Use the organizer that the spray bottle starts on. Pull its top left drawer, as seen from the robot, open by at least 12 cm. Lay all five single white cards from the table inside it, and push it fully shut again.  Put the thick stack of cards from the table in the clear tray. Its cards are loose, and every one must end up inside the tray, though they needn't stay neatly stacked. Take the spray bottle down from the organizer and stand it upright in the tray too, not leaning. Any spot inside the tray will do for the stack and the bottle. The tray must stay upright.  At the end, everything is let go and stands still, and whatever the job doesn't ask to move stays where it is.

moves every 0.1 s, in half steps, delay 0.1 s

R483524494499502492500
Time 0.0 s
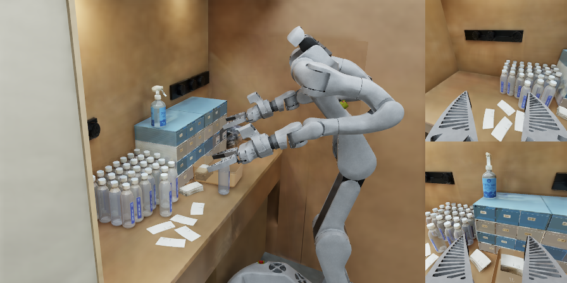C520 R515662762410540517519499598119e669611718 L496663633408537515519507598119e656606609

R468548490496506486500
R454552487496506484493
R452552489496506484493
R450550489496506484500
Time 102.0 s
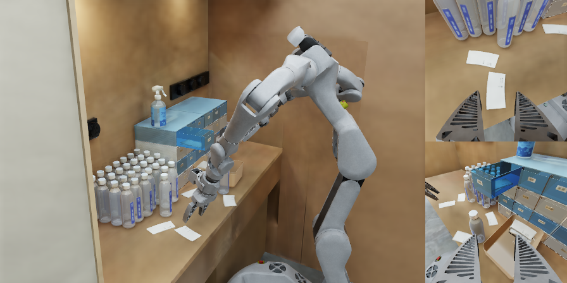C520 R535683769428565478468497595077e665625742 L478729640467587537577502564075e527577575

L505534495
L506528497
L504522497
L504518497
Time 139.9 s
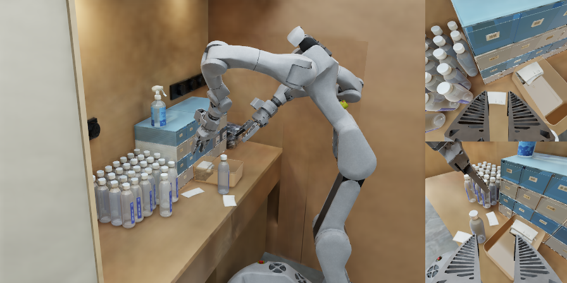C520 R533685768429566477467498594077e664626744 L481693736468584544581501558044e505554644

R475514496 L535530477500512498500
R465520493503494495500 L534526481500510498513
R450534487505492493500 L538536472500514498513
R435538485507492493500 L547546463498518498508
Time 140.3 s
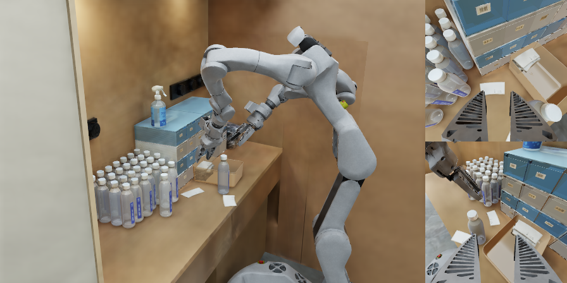C520 R527689766432569476464497593077e659631750 L488701729472585545586501550055e504557641

R455524494505494495500 L533530479500512498500e493522481
R453522495505494495500 L536528481500512498517e493524481
R446532488505492493500 L544540469498516498517
R433536487507492493500 L553548462497518496510
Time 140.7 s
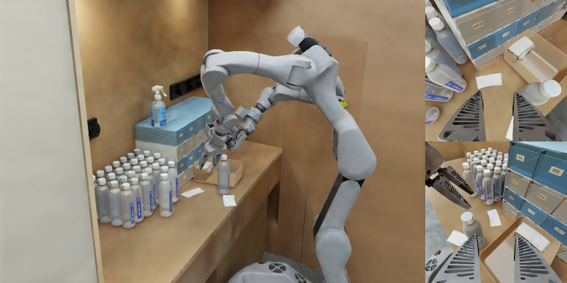C520 R518696762436573474459497591077e650637759 L494708723477585547591502541070e503562638

R453522499505496495500 L536530481500512498500
R451520499505494495500 L539530490500512498500
R444532492505492493500 L551540491498516498500
R432534492507492493500 L561548487498518498500
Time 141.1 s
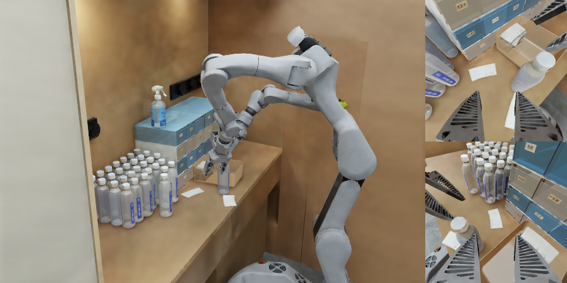C520 R508703759441576473455497589077e638643767 L501715719482586548595502532075e502566638

R450518501506496497500 L542532496500512498500e498532498
R450518501506496497500 L543532504500512498500e498536502
R444532492507494493500 L549542505498514498500
R432534494507492493500 L559550505496516499500
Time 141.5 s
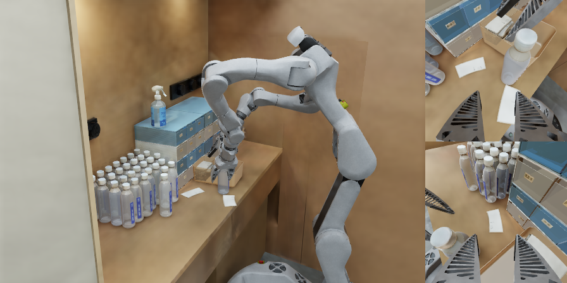C520 R499709755447580472450497587077e625647772 L510722718487586549597502523075e502573639

R446516504506496497500 L541534504498510500500
R451518497506496497500 L527542508498506500500
R451532481507494493500 L518558516498506500500
R439534481507492493500 L521568519500506498500
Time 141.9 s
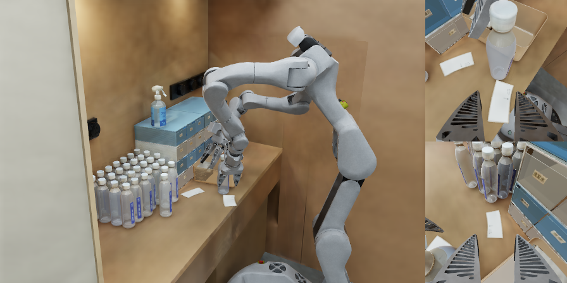C520 R489717751453584472445497584077e610649775 L517732720489587549599503516075e502581644

R451514495506496497500 L520548513e507548507
R458516488506496497500 L515520506e501524496
R463532467505492493500 L508506499
R454532462505492493500
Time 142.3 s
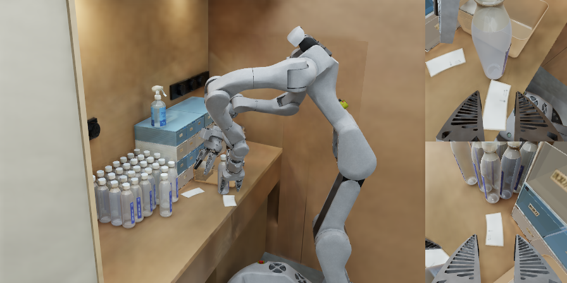C520 R483722746457586472441497581077e599650775 L520738722491587549599502514075e503588646

R460516477504496497500
R469518484502500500500
R480528487502500498500
R482526484e478502491
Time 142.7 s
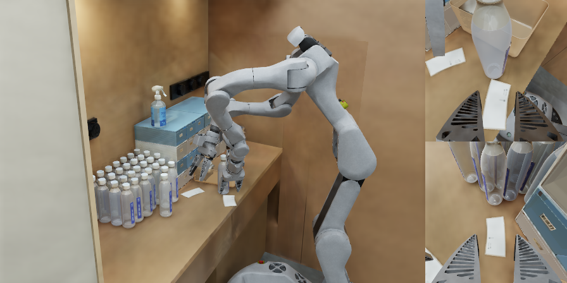C520 R477728742461588473439497579077e590651772 L520738721491587549599502514075e503588646

R480518489
R484516490
R488514488500498500500
R490510489
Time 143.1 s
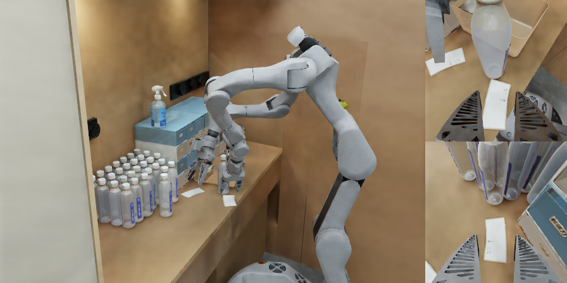C520 R475733740462589474439497579077e587652771 L520738721491587549599502514075e503588646

R489506494
R491506495
R491506493
R491506493
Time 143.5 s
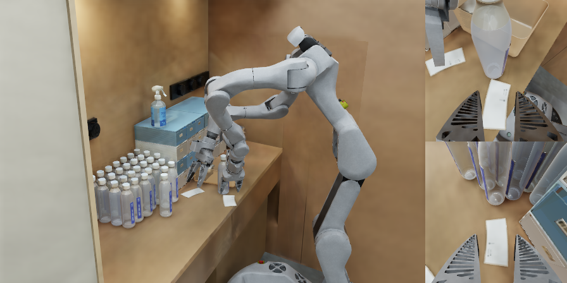C520 R474735739462589473439497579077e586652770 L520738722492587549599502514075e503588646

R491506495
R493502497
R493500497
R493498497
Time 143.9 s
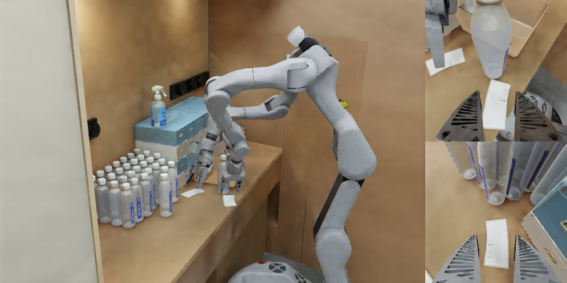C520 R474736738462589473439497579077e585652769 L520738722492587549599502514075e503588646

R496498499
R496498499
R496498499
R496498499
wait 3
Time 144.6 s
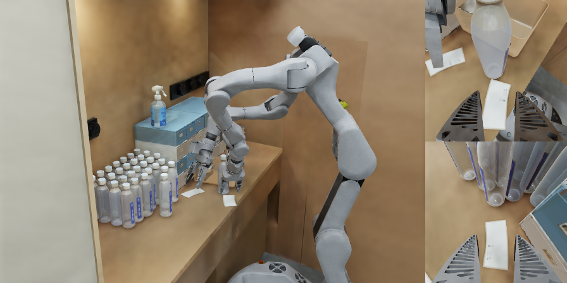C520 R473736738462589474438497579077e585652768 L520738722492587549599502514075e503588646

hold
R493516493500498500494
R486532486502498500494
R482538484502500500491
R479534483500500500495
R491524493
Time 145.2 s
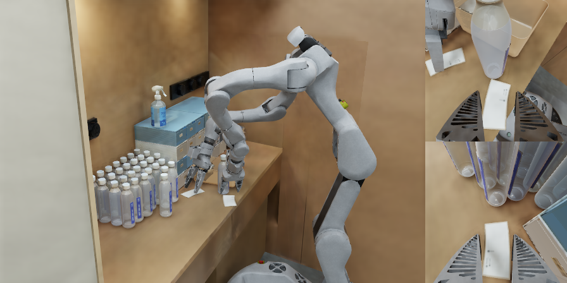C520 R471742736462589474438496578065e583653766 L520738722492587549599502514075e503588646

R503512506
R512508512
R518512516
R514510512500500498495
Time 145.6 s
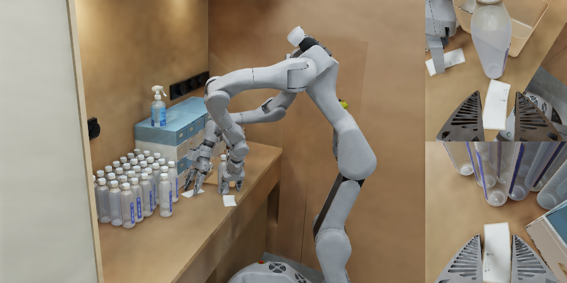C520 R471744736462589474437496578064e582653765 L520738722492587549599502514075e503588646

R509506507500500498495
R509502505
R511500506
R511500508500502498495
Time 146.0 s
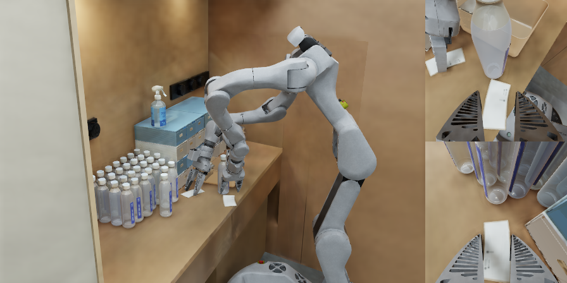C520 R471744736462589474437496578058e583653765 L520738722492587549599502514075e503588646

R511504508500502498495
R511506508500502498492
R511504508500500498495
R509504507
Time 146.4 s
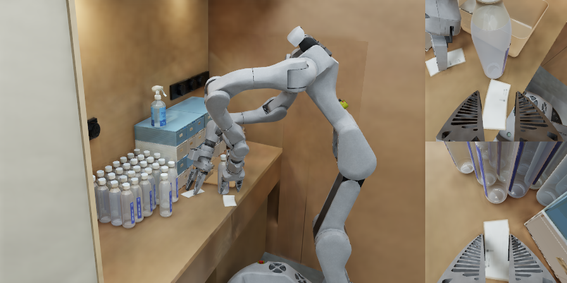C520 R472744737462589474437496578049e584653766 L520738722492587549599502514075e503588646

R509504505
R508494503
R508486503
R506466501
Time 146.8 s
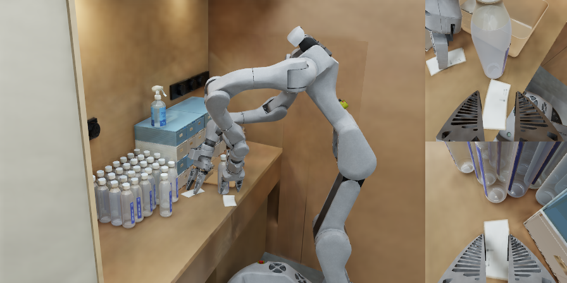C520 R472743737462589474437496577047e584653766 L520738722492587549599502514075e503588646

R507452503
R507468503
R505490503
R504500501
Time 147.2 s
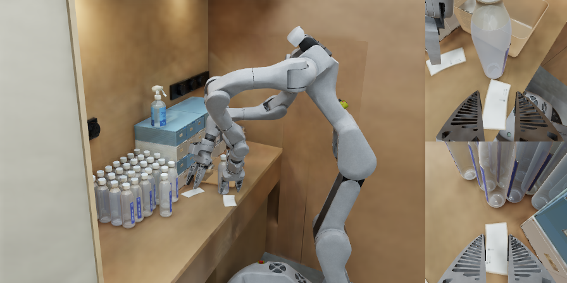C520 R472737737462589474437496577047e584652768 L520738722492587549599502514075e503588646

R504500501
R504500501
R504500501
hold
hold
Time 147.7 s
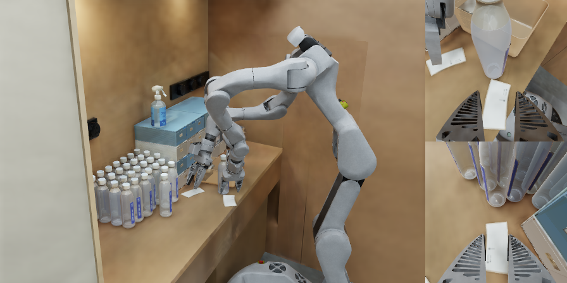C520 R473737737462589474437497578047e584652768 L520738722492587549599502514075e503588646

hold
R496514499500502500509
R491526493500502500509
R484532486500500502513
R479532483500498502509
R489522496500500502505
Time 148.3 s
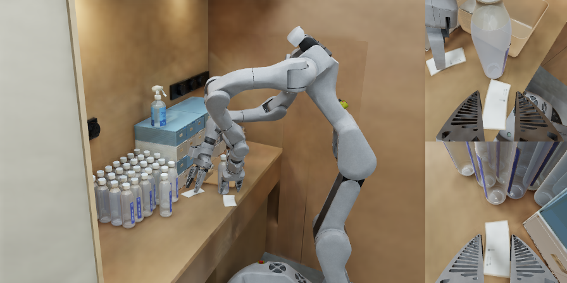C520 R472742737463589474438497578061e583653766 L520738722492587549599502514075e503588646

R499510504
R507508507
R511510506
R507508507500498500496
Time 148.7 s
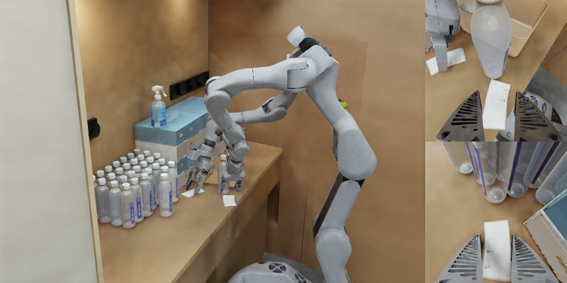C520 R472744737462589474438497579063e583653765 L520738722492587549599502514075e503588646

R505504505
R504502501
R504502501
R504502501500500500495
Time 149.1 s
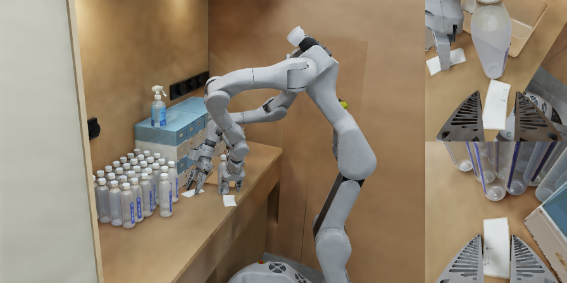C520 R472745738462589474438497578059e584653766 L520738722492587549599502514075e503588646

R504502499500500500495
R504502499500500500492
R504502501500500500494
R504502501
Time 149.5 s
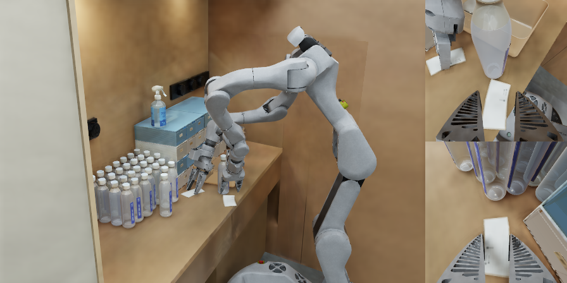C520 R473745738462589474438497578052e584653766 L520738722492587549599502514075e503588646

hold
R502494500
R500484500500500500507
R500464500
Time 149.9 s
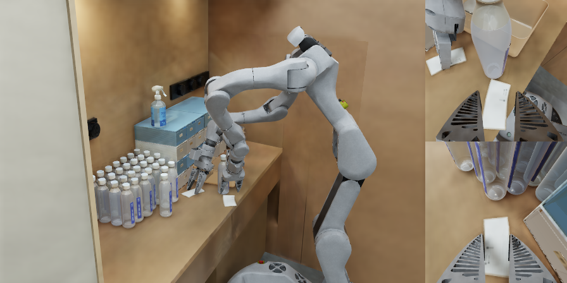C520 R473744738462589474438497578052e585653767 L520738722492587549599502514075e503588646

R500448502
R500464502
R500488502
hold
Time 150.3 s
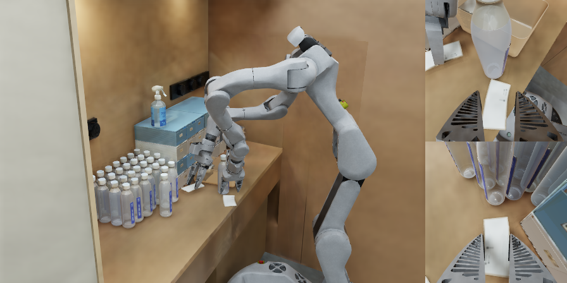C520 R473737738462589474438497578052e585652769 L520738722492587549599502514075e503588646

hold
R500476502500498500500
R501452504500496500500
R499420518502488502500
R496400529502480502500
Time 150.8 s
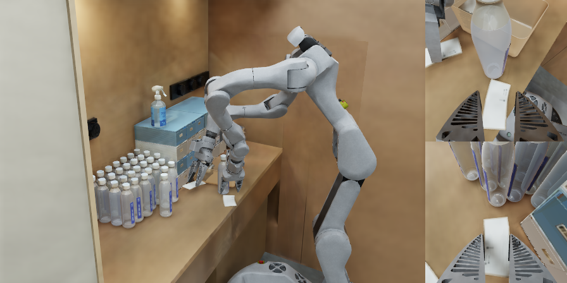C520 R474732738464589472435497576052e585650772 L520738722492587549599502514075e503588646

R502410556502478502500
R512428579502478502500
R518460584503484504500
R522486580503488504500
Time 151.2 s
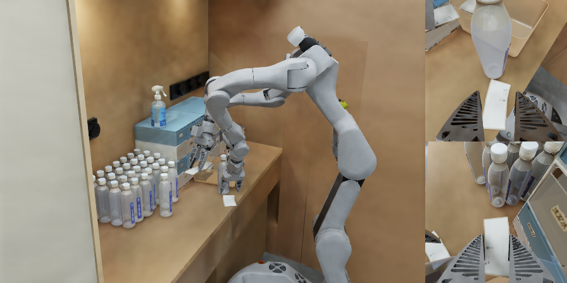C520 R476716749467589467425497567052e584643785 L520738722492587549599502514075e503588646

R532506568502490498500
R532508568502490498500
R528504571500490500500
R530506568500492500500
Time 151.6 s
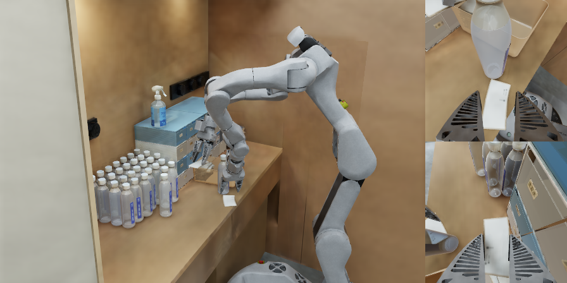C520 R481715762469589466421496561052e588637793 L520738722492587549599502514075e503588646

R530508568502492500500e519464534
R530508568502490500500e515462534
R527506575502490500500
R524522567500492500500
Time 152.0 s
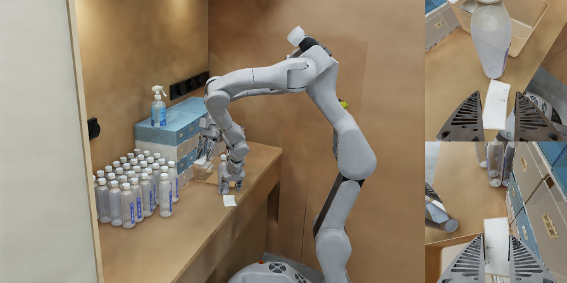C520 R486716775471589464417496556052e592631798 L520738722492587549599502514075e503588646

R519534560500494500500
R513528534
R500522512e491492505
R494526499e488496502
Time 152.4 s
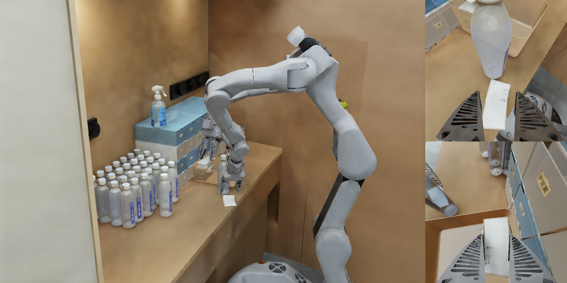C520 R490721784473589463415497553052e592630799 L520738722492587549599502514075e503588646

R489512508502498502514
R489500506502498502507
R494498499
R497500496
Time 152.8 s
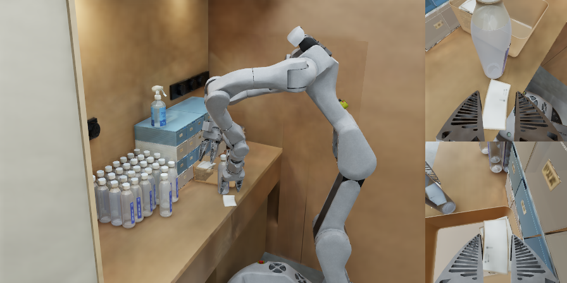C520 R490724785473589463415497553059e591629800 L520738722492587549599502514075e503588646

R497500496
hold
hold
R501460496
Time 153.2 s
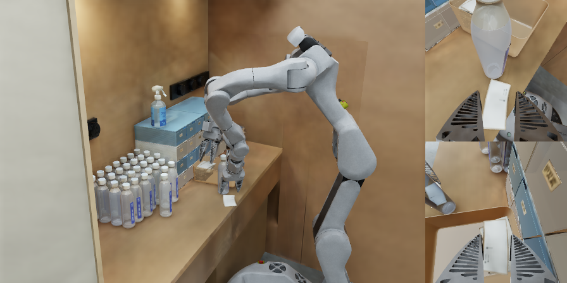C520 R490724785473589463415496553058e591629800 L520738722492587549599502514075e503588646

R505420495
R511442504
R515488506
R510502503
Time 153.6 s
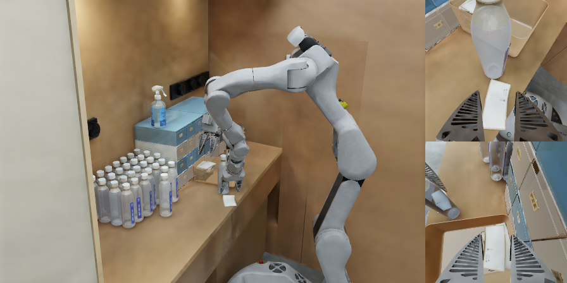C520 R489714784473589463415495552058e593625803 L520738722492587549599502514075e503588646

R506502501
hold
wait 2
L499510508
L498520516
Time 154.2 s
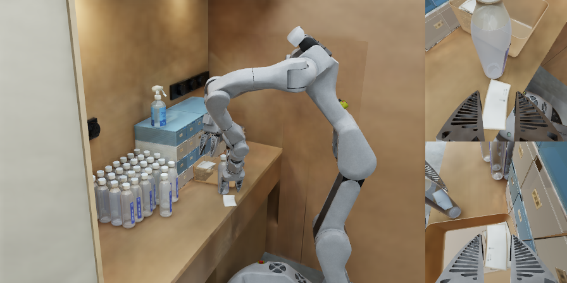C520 R490714784473589463415496552058e593625803 L520738722491587549599502514075e503588646

L501526522500500500489
L503526520498500500489
L505526520498500498494
L505526520
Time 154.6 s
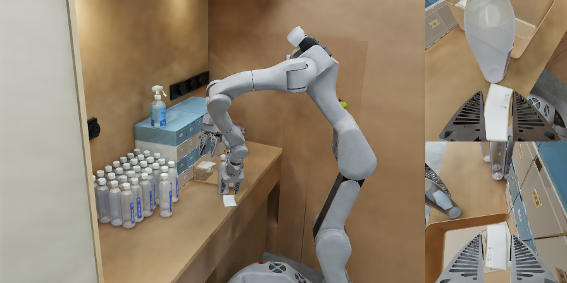C520 R490714784473589463415496552058e593625803 L519743726491587549599502514063e505592649

L505522505
L509514491
L506510485
L504508485
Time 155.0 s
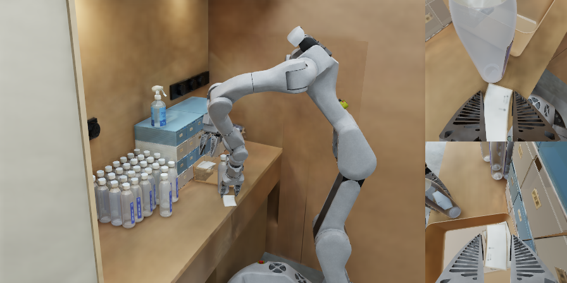C520 R490714784473589463415496552058e593625803 L520747726491587548599502514063e506595650

L504504489502500500495e498508484
L505502493502500500495e498506488
L503502493
L501502494
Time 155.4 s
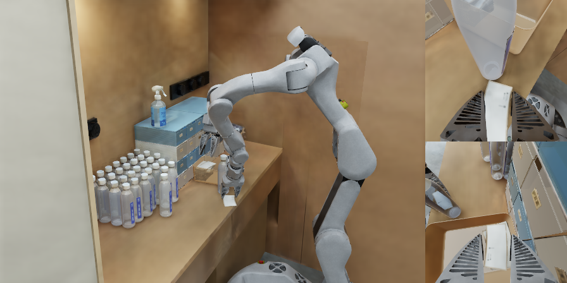C520 R490714784473589463415496552058e593625803 L520747725492587549599502514058e506596649

L503502493498500500495
L503502493498500500495
L501502494498500500491
L501502492498500500494
